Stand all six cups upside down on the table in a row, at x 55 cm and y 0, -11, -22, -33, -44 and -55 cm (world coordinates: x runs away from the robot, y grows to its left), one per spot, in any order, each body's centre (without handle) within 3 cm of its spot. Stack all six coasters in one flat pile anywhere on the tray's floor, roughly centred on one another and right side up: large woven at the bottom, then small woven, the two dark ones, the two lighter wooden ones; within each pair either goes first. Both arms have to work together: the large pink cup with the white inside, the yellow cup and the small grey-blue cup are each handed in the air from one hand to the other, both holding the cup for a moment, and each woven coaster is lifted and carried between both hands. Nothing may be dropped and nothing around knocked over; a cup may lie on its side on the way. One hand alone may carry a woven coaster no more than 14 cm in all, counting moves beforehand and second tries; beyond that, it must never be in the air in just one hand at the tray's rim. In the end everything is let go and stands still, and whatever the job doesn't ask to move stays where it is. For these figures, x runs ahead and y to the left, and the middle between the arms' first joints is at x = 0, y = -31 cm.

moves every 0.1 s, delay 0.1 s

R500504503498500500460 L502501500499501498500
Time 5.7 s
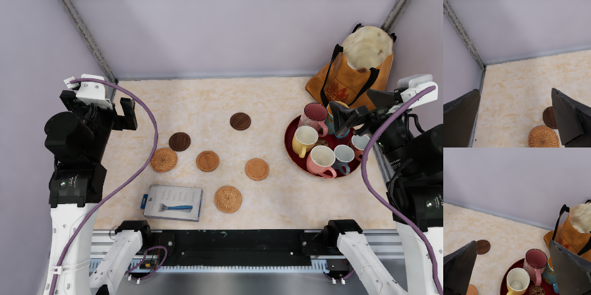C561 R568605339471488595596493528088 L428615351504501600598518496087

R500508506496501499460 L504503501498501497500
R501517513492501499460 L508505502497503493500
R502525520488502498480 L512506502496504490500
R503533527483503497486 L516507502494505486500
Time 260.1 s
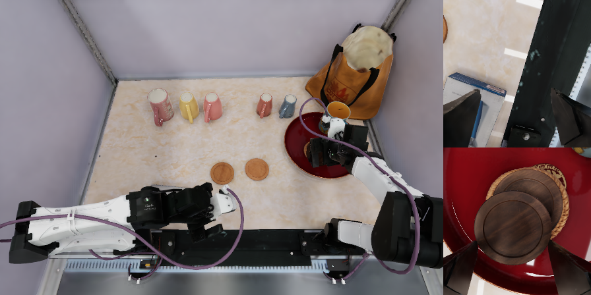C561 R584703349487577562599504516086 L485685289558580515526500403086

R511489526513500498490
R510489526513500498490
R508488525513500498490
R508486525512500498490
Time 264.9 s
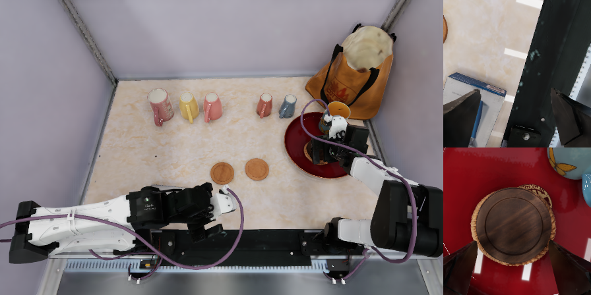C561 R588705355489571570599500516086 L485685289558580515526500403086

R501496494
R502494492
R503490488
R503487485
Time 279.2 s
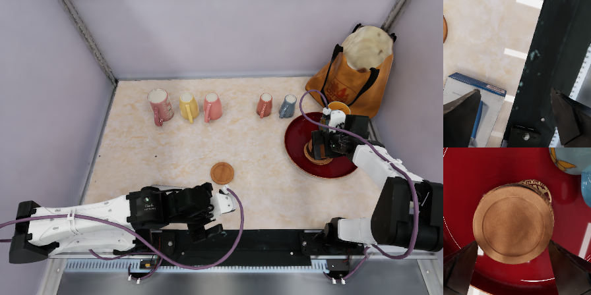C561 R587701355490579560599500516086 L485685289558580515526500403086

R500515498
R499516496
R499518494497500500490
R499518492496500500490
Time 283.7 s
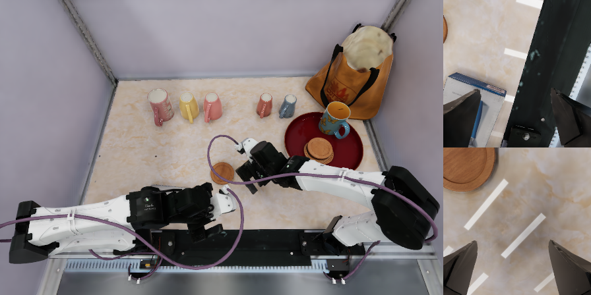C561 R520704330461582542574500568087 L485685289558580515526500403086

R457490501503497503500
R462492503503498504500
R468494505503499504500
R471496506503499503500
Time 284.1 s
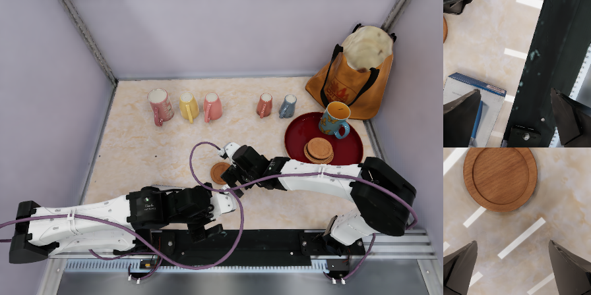C561 R509705328458582539568500573087 L485685289558580515526500403086

R476494506503500503500
R479494507503501503500
R482494508503502503500
R484496509503502503500
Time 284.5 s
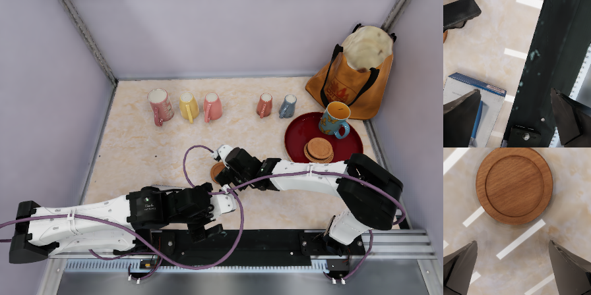C561 R503707328457582538566500575087 L485685289558580515526500403086

R485497508503502503500
R486495508503502503500
R486495508503502503500
R486496508502502503500
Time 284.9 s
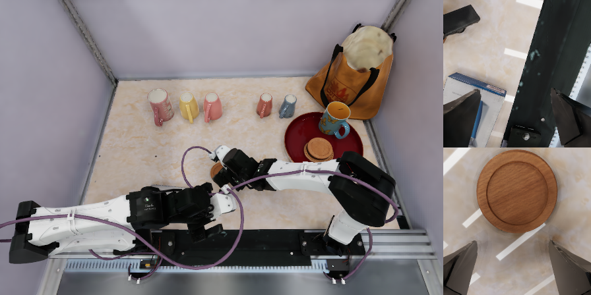C561 R501710329456582538565500576087 L485685289558580515526500403086

R487495508502502503500
R488492508503502503500
R489489507503502503500
R490488507503502503500
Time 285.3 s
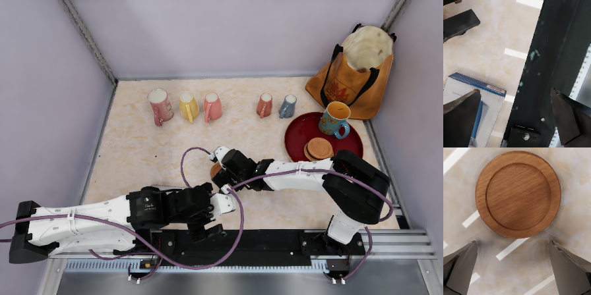C561 R500712329456582538565500576087 L485685289558580515526500403086

R490488506502502503500
R491489506502502503500
R492490505502502502500
R496495502
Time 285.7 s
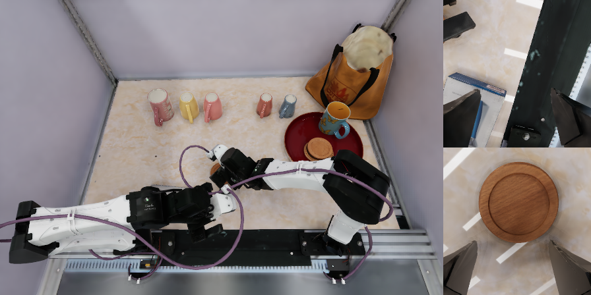C561 R499710330455580539566500575087 L485685289558580515526500403086

hold
hold
R502501500
R502501500
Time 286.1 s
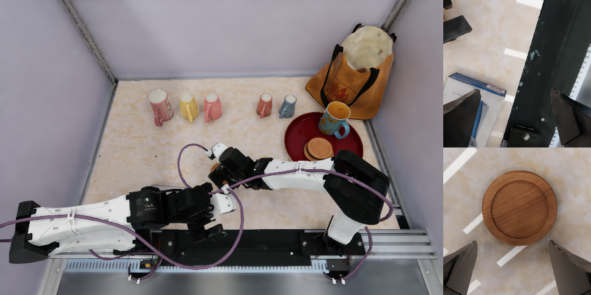C561 R497708331454579541567500575087 L485685289558580515526500403086

R502501499
R502502499
R502502499
R502502499
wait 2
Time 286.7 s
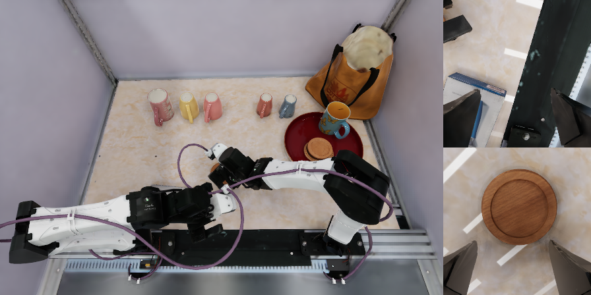C561 R498708331455579541567500574087 L485685289558580515526500403086

hold
R501504503
R502506506500502500500
R501509507
R498508507
R497506508
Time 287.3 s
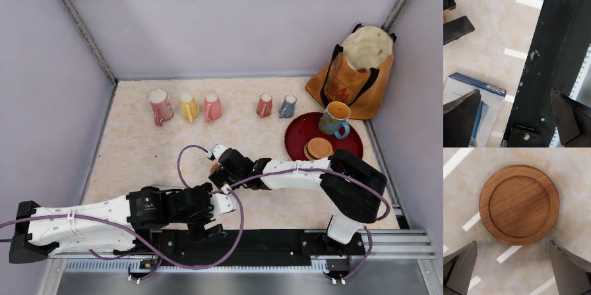C561 R498711330457581540567499575087 L485685289558580515526500403086

R496504508502501503500
R496504508
R496504508
R496504509
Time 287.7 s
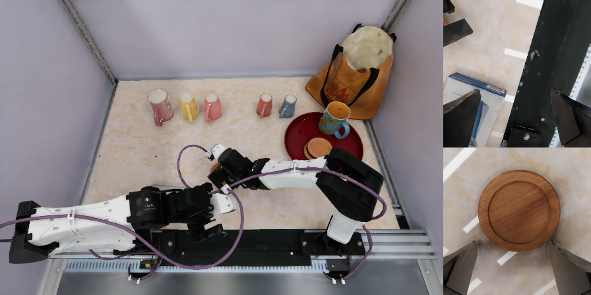C561 R497712332455580540567500574087 L485685289558580515526500403086

R495504510
R497504508
R497504508
R497504507
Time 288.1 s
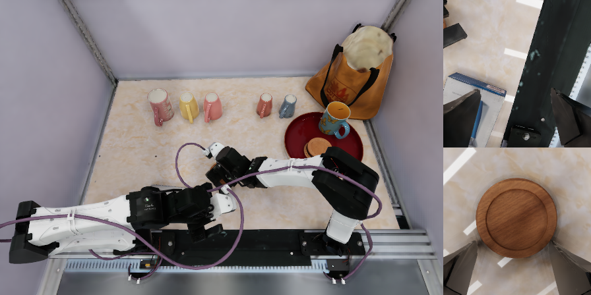C561 R495712333455579541567500574087 L485685289558580515526500403086

R496504508
R497504508
R500504506
R501504504
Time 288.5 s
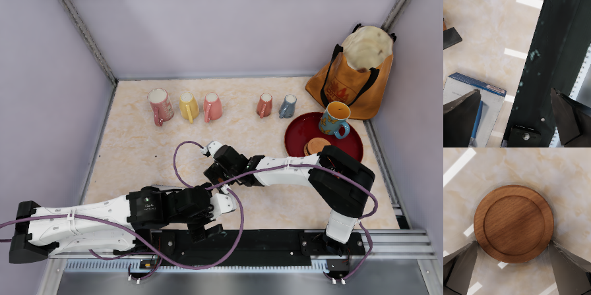C561 R493712335455579542568500574087 L485685289558580515526500403086

R503504502499499499460
R503503502499499499460
R503503502499499499460
R503503502499499499460
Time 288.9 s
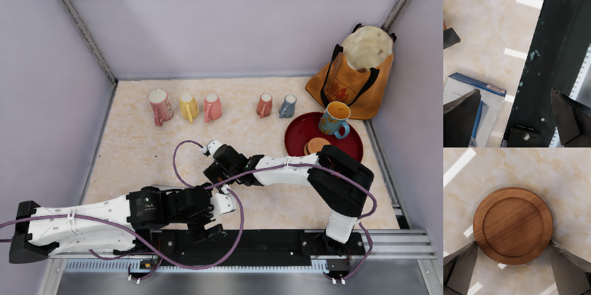C561 R493712336455579542568500573086 L485685289558580515526500403086

R503503501499499499460
R502503500
R502503499
R502503499
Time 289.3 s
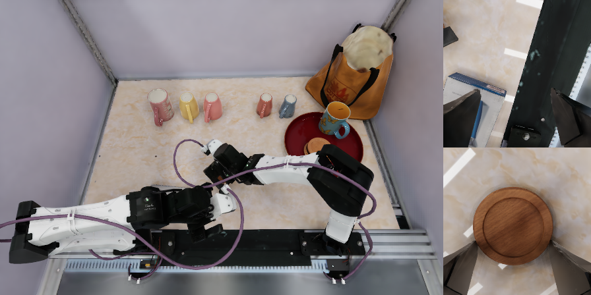C561 R493712336455579542568500573086 L485685289558580515526500403086

R502503499
R502503498
R502503498
R502497498
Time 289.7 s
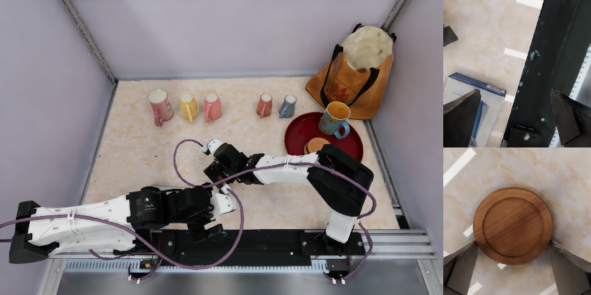C561 R493712336455579542568500574086 L485685289558580515526500403086

R502492498
R503481498
R502470499
R508466501500502501490
R512462503502503503490
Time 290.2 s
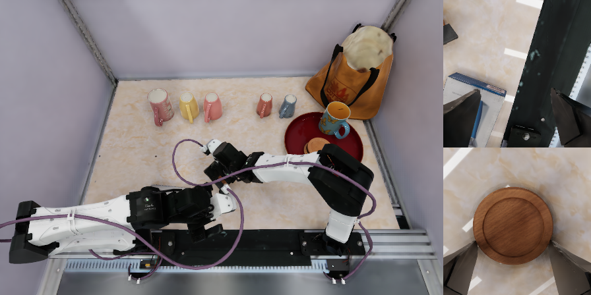C561 R495711336458582539568499574086 L485685289558580515526500403086

R523462508503506505490
R532466511504508506490
R527476507504507505490
R532485504502507503490
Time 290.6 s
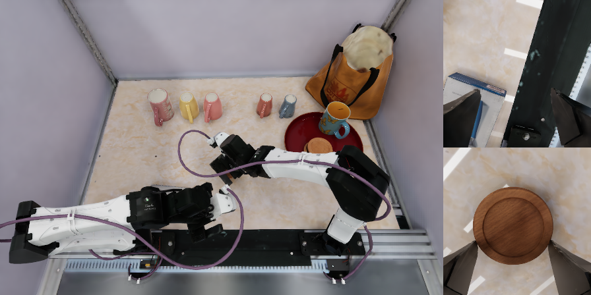C561 R502704339460581542572499569086 L485685289558580515526500403086

R533487504502507503490
R539487505502508503490
R544483508503509503490
R543481510504509504490
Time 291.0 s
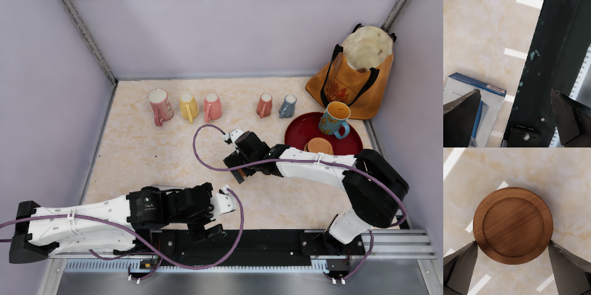C561 R514703340465582544578500563086 L485685289558580515526500403086

R542483508504508503490
R530487504503505503490
R530488503503505503490
R531489503503505503490
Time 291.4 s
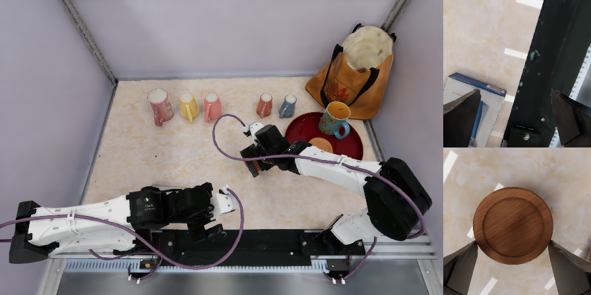C561 R526701344469582549583499555086 L485685289558580515526500403086

R539489504503507503490
R531488504503505503490
R530488505504505502490
R530490504503504502490
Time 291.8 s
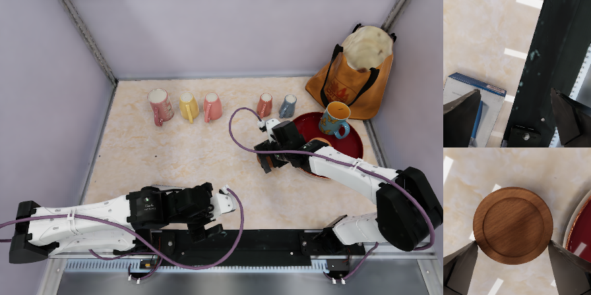C561 R539699346473581551588499547086 L485685289558580515526500403086

R538491504503506502490
R531491503503505502490
R530490503503505502490
R529490503503504502490
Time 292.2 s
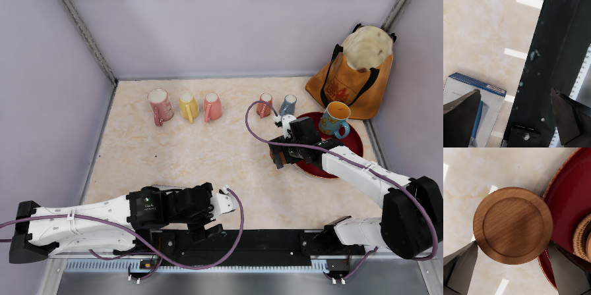C561 R551698348478581554592499539086 L485685289558580515526500403086

R536491504503505502490
R530491504503504502490
R528491503504504501490
R528491503503503501490
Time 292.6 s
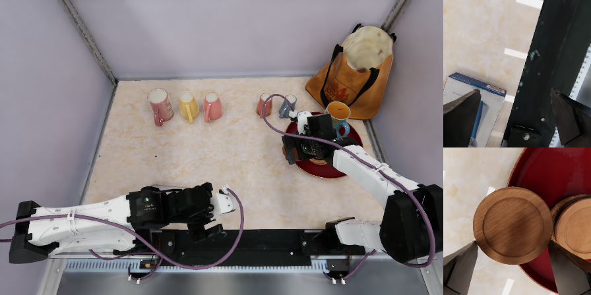C561 R562697350482582555595499531086 L485685289558580515526500403086

R534490505504505502490
R541488508504507502490
R538486509505506501490
R526485509506503501490
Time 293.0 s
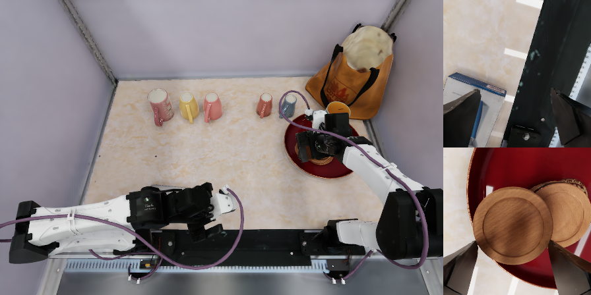C561 R575697351487583555597500523086 L485685289558580515526500403086

R520485512506501501490
R516486514507501501490
R516488514506501501490
R510490512506500501490
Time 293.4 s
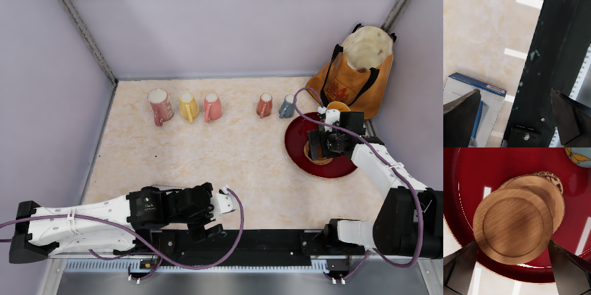C561 R584697351490583555598500517086 L485685289558580515526500403086

R505492512507499501490
R501494512507499501490
R501495513507499501490
R502498513507499501490
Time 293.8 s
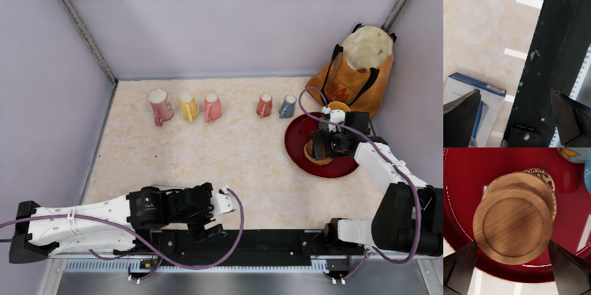C561 R586698352491583555599501516086 L485685289558580515526500403086

R502498512507499500490
R501499511507499500490
R499501509507499500490
R498502507506499501490
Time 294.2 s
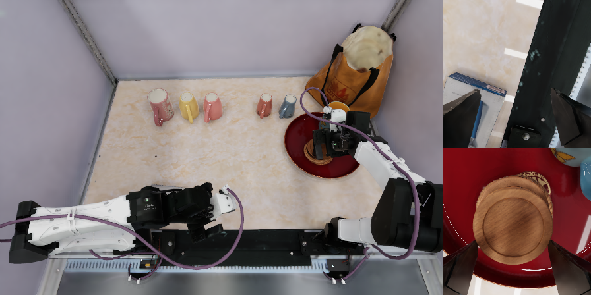C561 R588699353491583555599500516086 L485685289558580515526500403086

R498501506506499501490
R497498506506499501490
R497496506506499501490
R497496506505499501490
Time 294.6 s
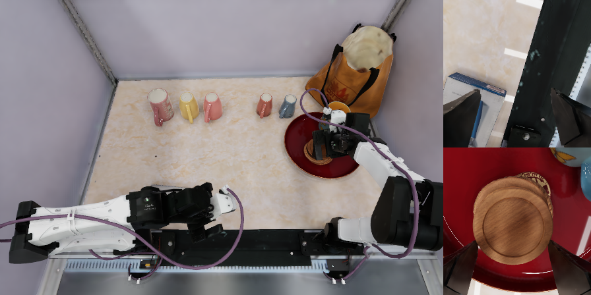C561 R588700353491582556599500516086 L485685289558580515526500403086

R497496505505499501490
R497496505505499500490
R498496504504500500490
R498495503503500500490
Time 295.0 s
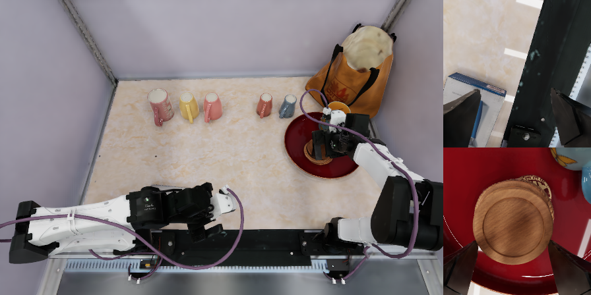C561 R588701354490581557599501516086 L485685289558580515526500403086

R499494503
R499495501
R500497500
hold
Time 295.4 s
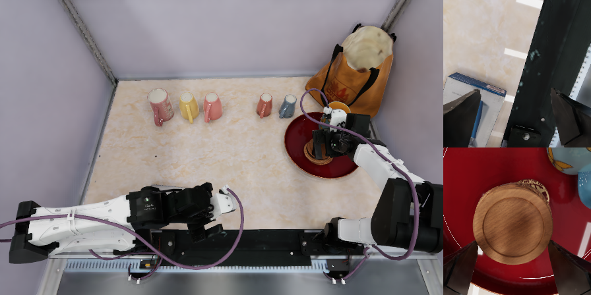C561 R588699355490580560599500516086 L485685289558580515526500403086

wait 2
R499503499 L501498502499499498500
R499506499 L501497504498498497500
R500508499 L503495508497495494500
R500510499 L504492511496493491500
